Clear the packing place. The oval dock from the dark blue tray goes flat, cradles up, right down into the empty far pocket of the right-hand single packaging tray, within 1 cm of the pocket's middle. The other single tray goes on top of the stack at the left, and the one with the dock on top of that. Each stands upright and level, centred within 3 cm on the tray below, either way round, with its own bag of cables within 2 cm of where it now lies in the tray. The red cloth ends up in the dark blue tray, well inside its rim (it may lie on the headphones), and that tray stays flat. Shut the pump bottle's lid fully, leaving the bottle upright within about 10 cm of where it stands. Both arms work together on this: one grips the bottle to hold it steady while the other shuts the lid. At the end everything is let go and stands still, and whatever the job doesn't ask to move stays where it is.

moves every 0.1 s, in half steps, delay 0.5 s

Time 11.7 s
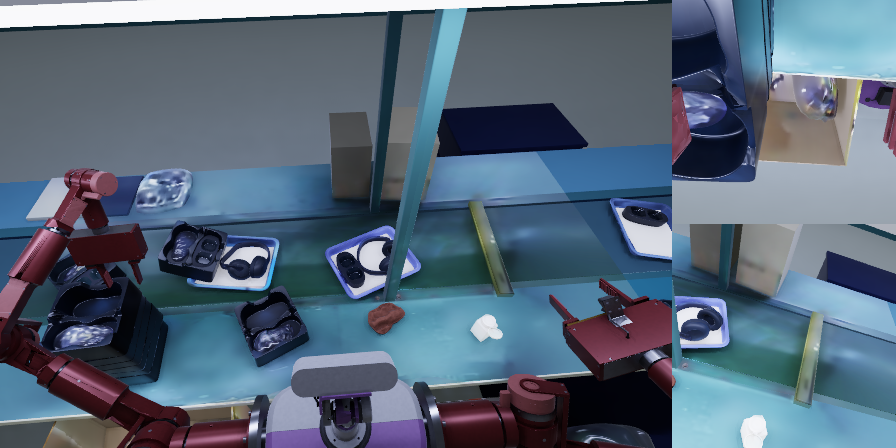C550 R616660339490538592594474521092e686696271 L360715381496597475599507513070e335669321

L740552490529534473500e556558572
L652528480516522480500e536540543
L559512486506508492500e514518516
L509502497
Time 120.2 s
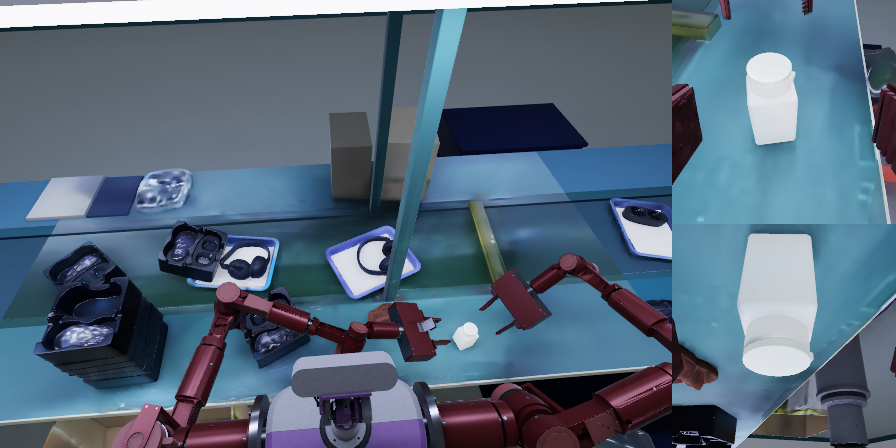C550 R621775375448584482535501406079e683680308 L577761360587546519521500402062e420720366

L337580647482446540500e440470510
L334570620483452537500e441470507
L382544570488470525500e459480503
L451516525495488510500e484492501
L491502505
hold
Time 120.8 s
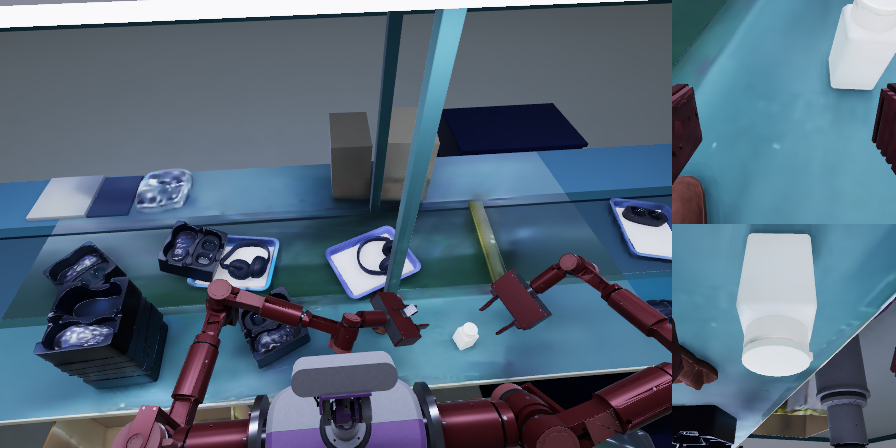C550 R621775375448584482535501406079e683680308 L550776387563568537552498415062e413717367

hold
hold
L503512501500500500530
L506522504500498500530
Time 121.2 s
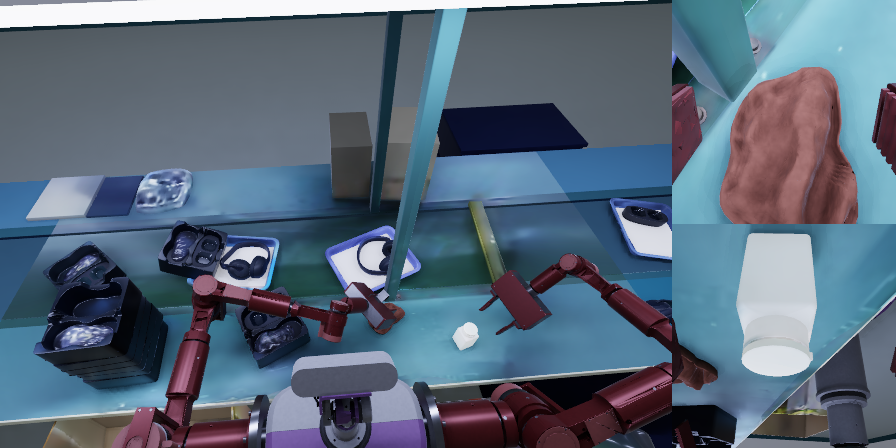C550 R621775375448584482535501406079e683680308 L540780393554574540560500420062e408714368

L503514503500498500510
L503518501
L506524504500498500500
L505518502
L504518501
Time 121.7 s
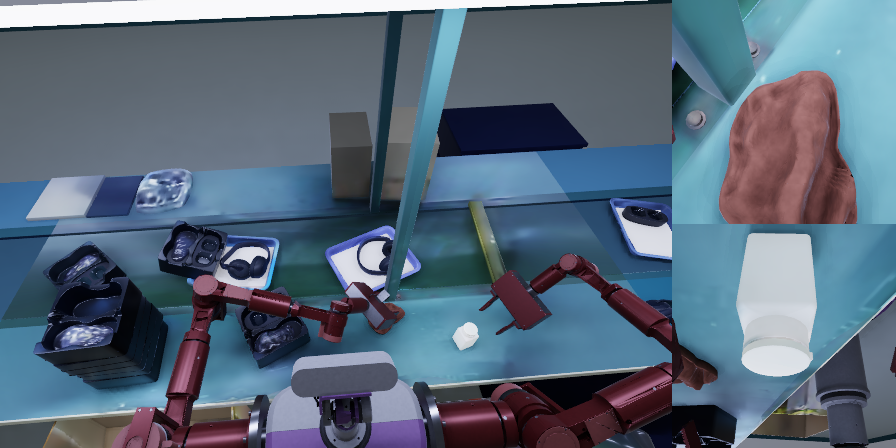C550 R621775375448584482535501406079e683680308 L540782393554574540560500420092e408715368

L506524504500498500500
L503518503
L503516501
L503524501500498500500
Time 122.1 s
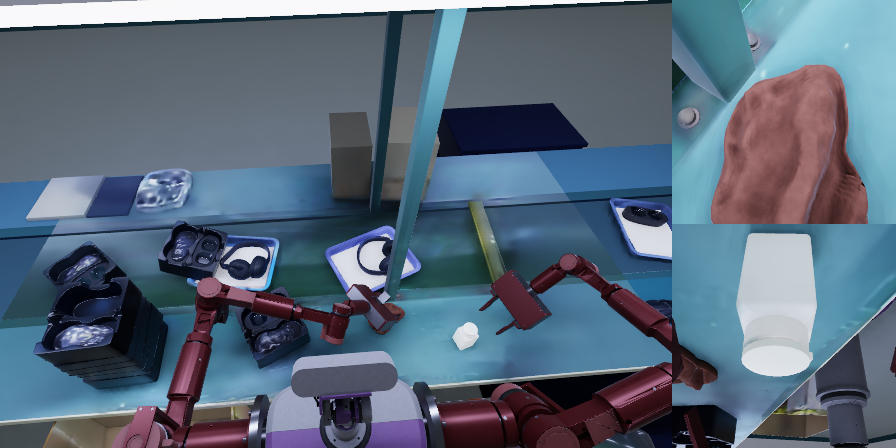C550 R621775375448584482535501406079e683680308 L541785394553574541561500421092e410718367

L504528501
L503526501
L500524500
L500522500
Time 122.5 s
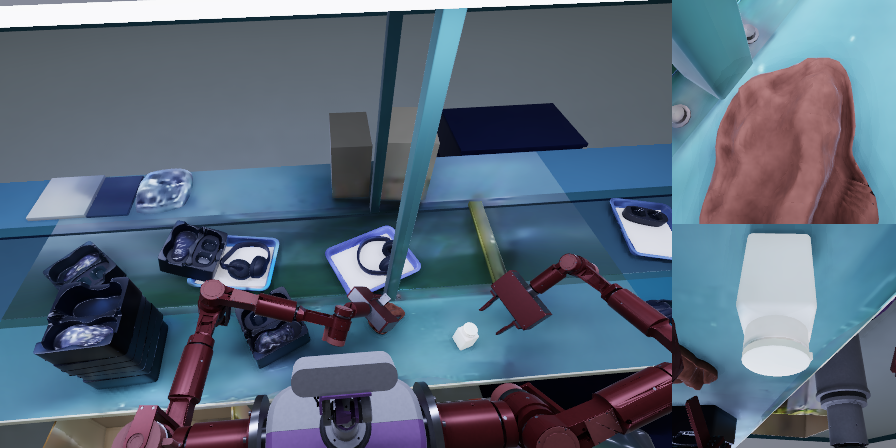C550 R621775375448584482535501406079e683680308 L542789395553574542562500421092e411720367

L502516499
L500514500
L500516500
L499516498
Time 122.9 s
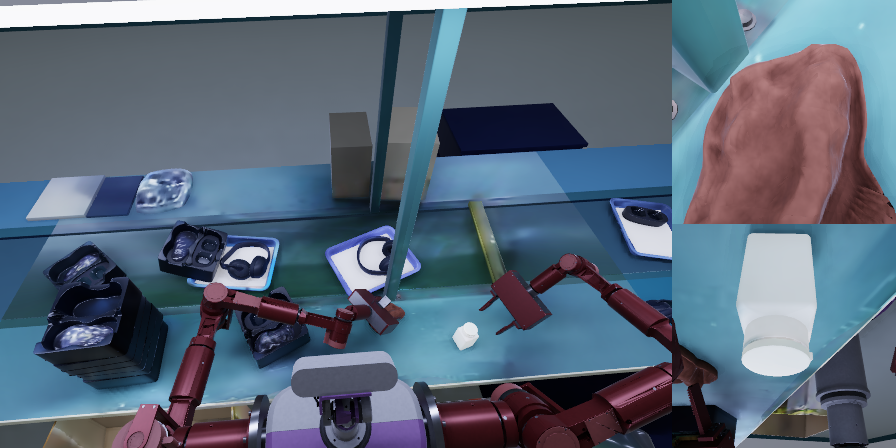C550 R621775375448584482535501406079e683680308 L542794395553574542562500422092e412723366

L499510498
L500510500
L500512500
L500512500
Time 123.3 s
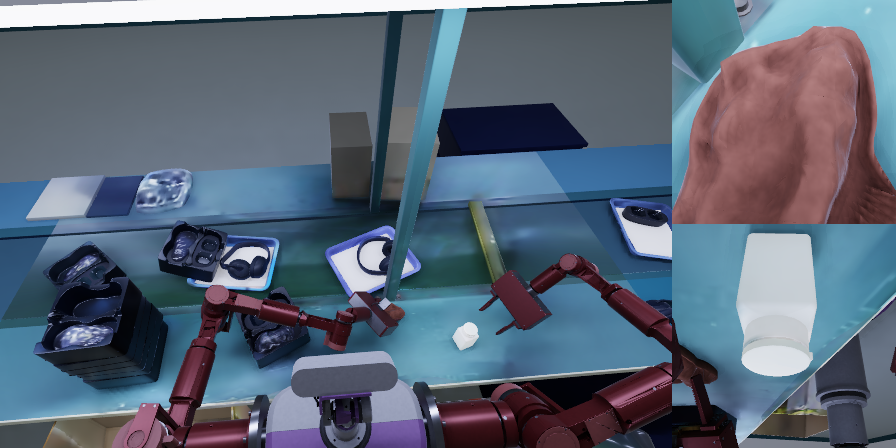C550 R621775375448584482535501406079e683680308 L542798395553574542562500422092e412726366

L500510500
L500508500
L500504500
hold
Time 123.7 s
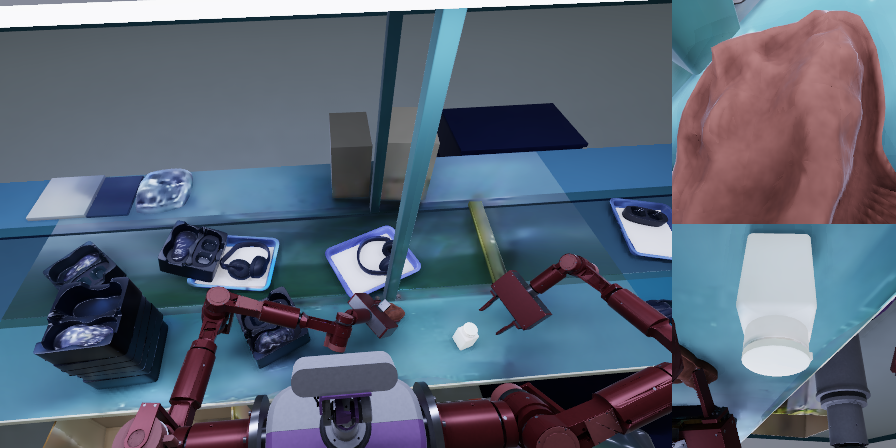C550 R621775375448584482535501406079e683680308 L543800395553574542562500422092e412727366

L500500500500500500460
L500502500500500500460
L500500500500500500460
L497502499500500500460
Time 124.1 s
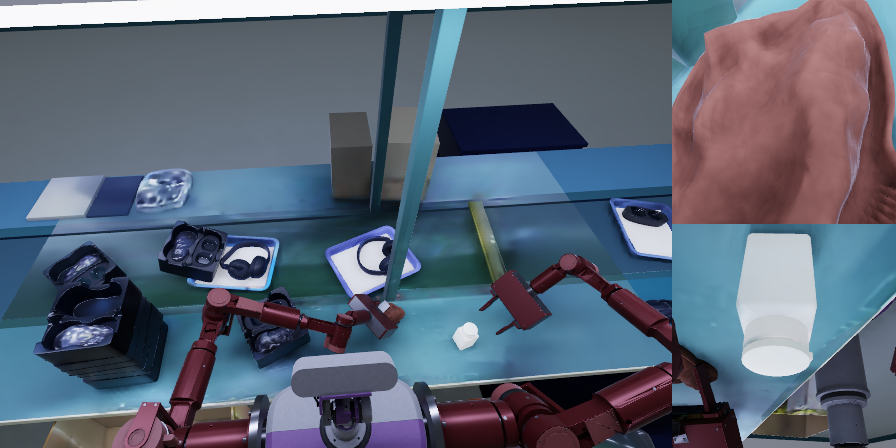C550 R621775375448584482535501406079e683680308 L542801395553574542562500422092e412728365

L498502501500498500460
L489512499496496501460
L495504498496498501461
L486512496495494504466
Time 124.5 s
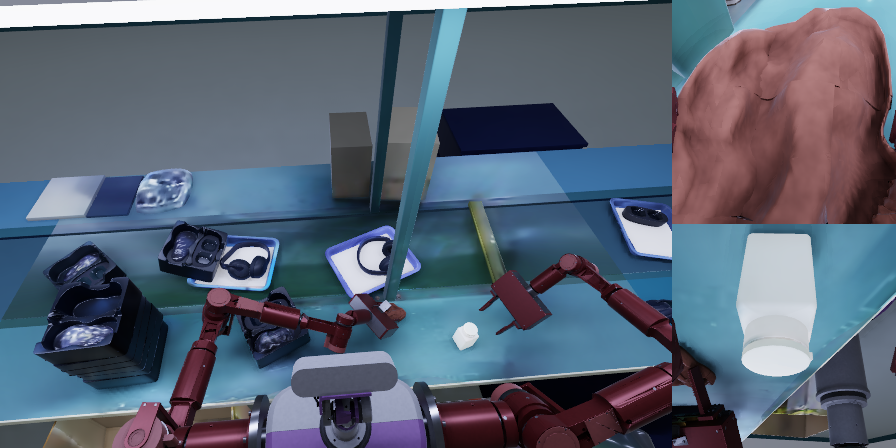C550 R621775375448584482535501406079e683680308 L544799395554573542561501421066e413728365

L496502499498498501466
L496504499498498501466
L497500499
L497498499
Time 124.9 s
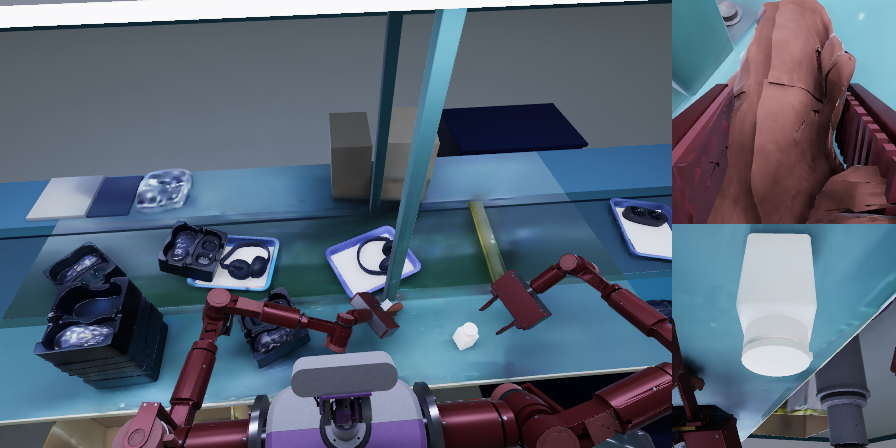C550 R621775375448584482535501406079e683680308 L544798395555572542560501420035e413728365

L497496499
L498494501
L498492501
L500490500
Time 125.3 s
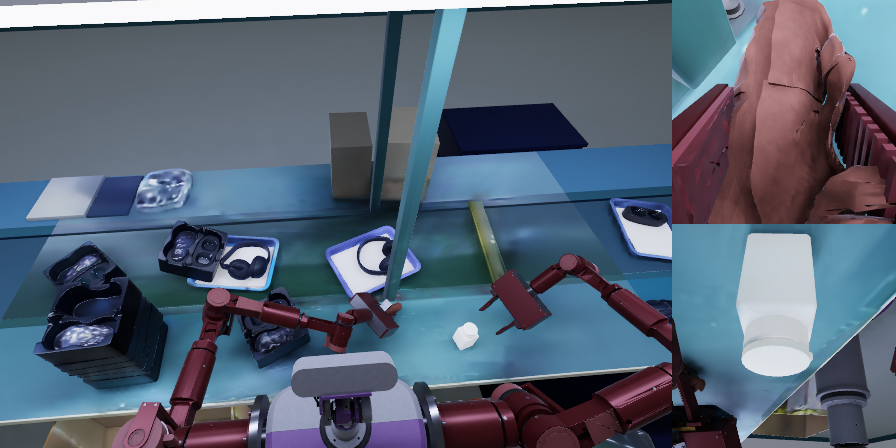C550 R621775375448584482535501406079e683680308 L544798395553573543561501421034e412728365

L500492500
L500492500
L498494501500500500470
L500498500500500500470
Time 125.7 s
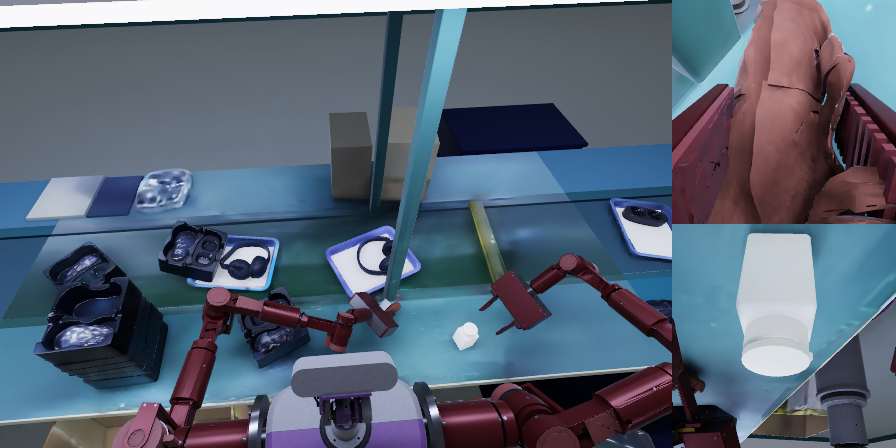C550 R621775375448584482535501406079e683680308 L543798395552574542563500422034e413727366

L500500500500500500470
hold
hold
L491472499
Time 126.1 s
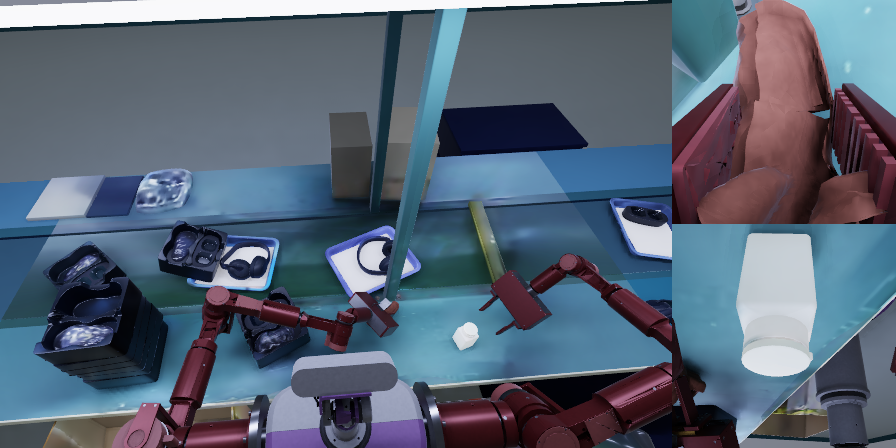C550 R621775375449584482535501406079e683680308 L543797395552574542563500422031e412726366

L484444497499498498490
L452436489503492497490
L423442480505486496490
L415440485505484496490
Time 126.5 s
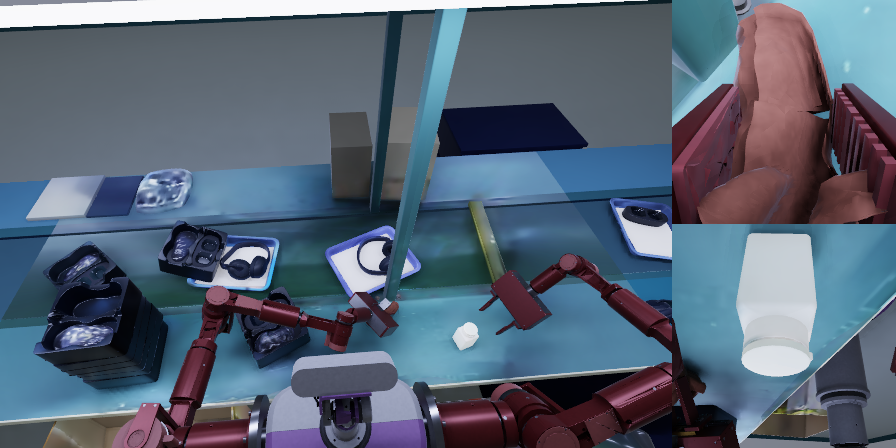C550 R621775375449584482535501406079e683680308 L543797395552574542563500422031e411725366

L416438490507484496490
L429434520507482496490
L440432546507482496490
L458434569507482496490e470486498
